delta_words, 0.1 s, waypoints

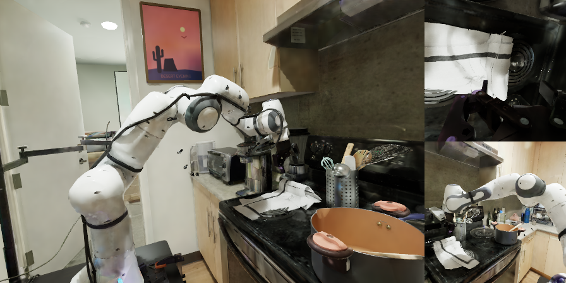R 361 262 1008, 27 95 14, 85 -30 44, 88. Camera 461, -1 10 99, 100 7 0

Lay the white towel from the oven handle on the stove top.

R left 42 up 54 near 21 ccw 1 tipleft 1 open 1
